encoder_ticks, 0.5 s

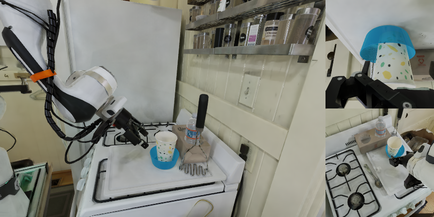R joints -3 -13 -1 -155 -121 165 133, 476 -19 164, 68 -27 -69, 36 93 0, 86. Camera 259 -536 493, 45 83 -32, 89 -46 6
2019,1902,2032,280,666,3929,3566,86

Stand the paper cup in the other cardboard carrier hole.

2037,2013,2018,361,520,3878,3717,87
